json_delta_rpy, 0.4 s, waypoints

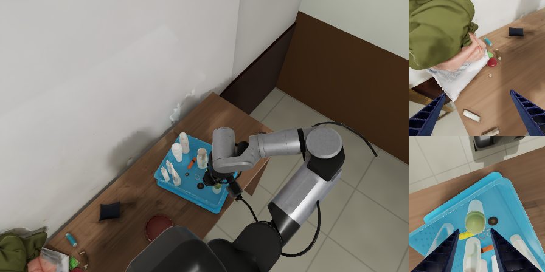R 251 -330 109, -1 0 -100, 21 98 0, 53. L 245 402 204, 73 -35 -59, -43 -90 0, 103. Camera 25 -61 1063, 37 -34 -87, -70 -71 -2

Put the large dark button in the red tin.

{"right": {"position": {"x": 14.9, "y": 9.3, "z": 13.7}, "rotation": {"roll": 0.1, "pitch": 0.6, "yaw": 2.7}, "grip": 0.39}}
